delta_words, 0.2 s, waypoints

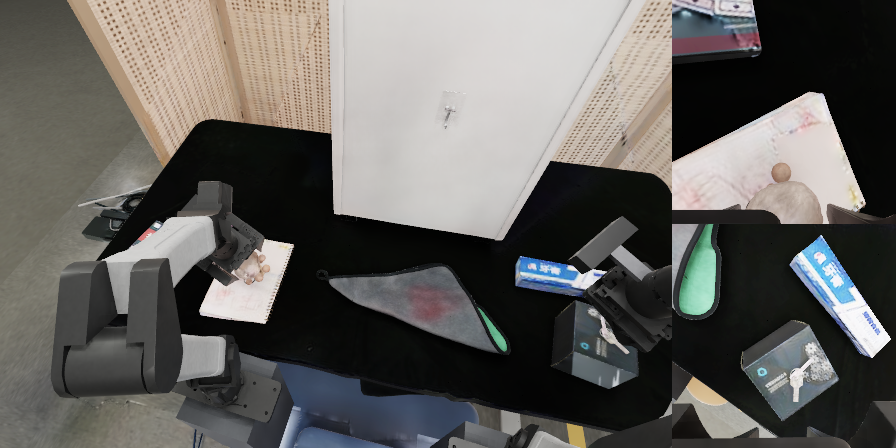R 445 536 214, 9 96 28, 80 -24 55, 41. L -202 681 430, -11 90 43, 59 -29 76, 74. Camera 725, -1 78 62, 100 1 0

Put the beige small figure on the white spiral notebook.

R right 0 tipaway 0 open 2 L right 2 up 9 near 5 tipaway 0 close 1
